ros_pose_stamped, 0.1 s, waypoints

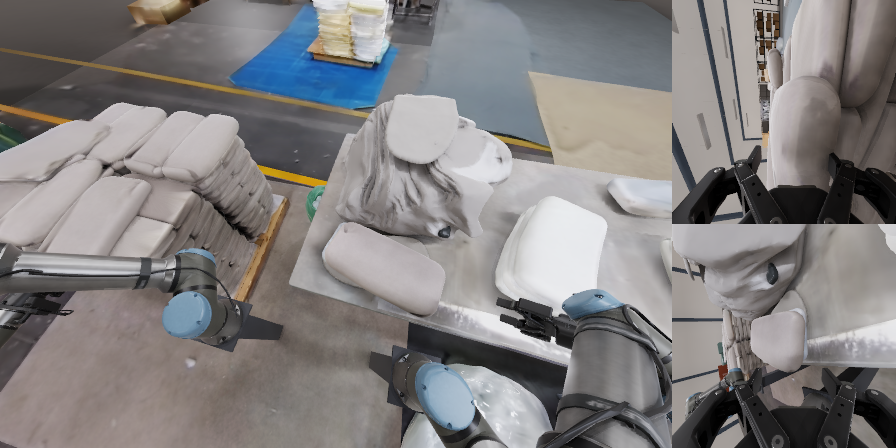R 230 -498 222, 28 74 -61, -22 -58 -79, 88. L 34 974 123, 98 16 -14, -13 -2 -99, 87. Camera 37 -77 848, 49 13 -86, 25 -97 0
right_pose: {position: {x: 0.2302, y: -0.4981, z: 0.2222}, orientation: {x: -0.884, y: 0.161, z: -0.078, w: 0.432}}
right_gripper: {position: 0.0876}
left_pose: {position: {x: 0.0344, y: 0.9739, z: 0.1230}, orientation: {x: -0.576, y: 0.487, z: -0.425, w: 0.501}}
left_gripper: {position: 0.0875}

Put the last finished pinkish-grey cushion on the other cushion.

right_pose: {position: {x: 0.2304, y: -0.4980, z: 0.2222}, orientation: {x: -0.884, y: 0.159, z: -0.078, w: 0.432}}
left_pose: {position: {x: 0.0402, y: 0.9761, z: 0.1220}, orientation: {x: -0.541, y: 0.461, z: -0.454, w: 0.538}}
left_gripper: {position: 0.0873}
